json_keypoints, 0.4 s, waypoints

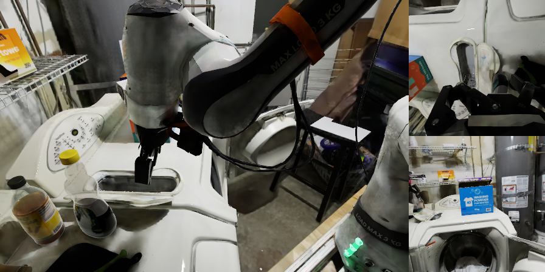R 357 405 175, 30 6 -95, -76 62 -20, 83. Camera -36 505 505, 71 -45 -54, -55 -83 -2
{"arm": {"points": [320.9, 398.0, 289.6, 396.2, 372.7, 185.9, 317.8, 436.7, 164.8]}}

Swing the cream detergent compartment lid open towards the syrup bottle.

{"arm": {"points": [314.2, 388.7, 290.6, 389.2, 360.1, 187.5, 311.0, 423.8, 164.8]}}
